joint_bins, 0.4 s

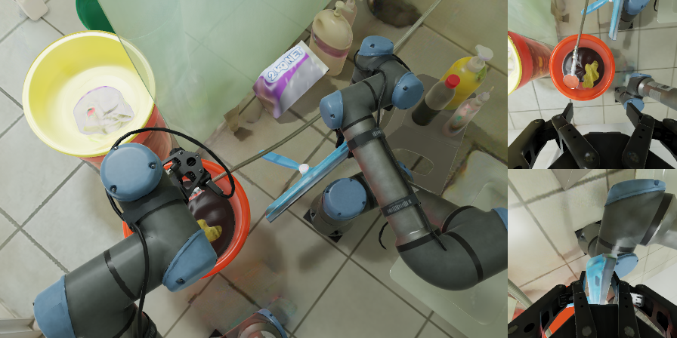R joints -117 -54 -121 -122 108 78, 80 -386 283, -24 46 -85, -89 24 38, 44. L joints -108 -78 -59 -134 90 75, 237 77 591, 0 0 -100, -100 7 0, 87. Camera 9 110 1427, 19 -24 -95, -78 -63 0

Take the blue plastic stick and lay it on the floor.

120 131 118 146 130 135 13 128 128 128 128 128 128 255
